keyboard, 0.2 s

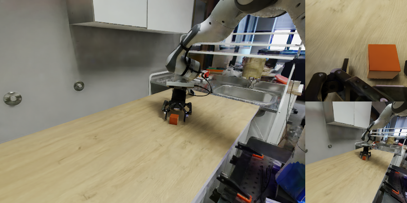R 117 362 670, -20 67 -72, -95 4 31, 88. Camera 374, 1 36 93, 100 -2 0

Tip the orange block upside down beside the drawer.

> f1 x40
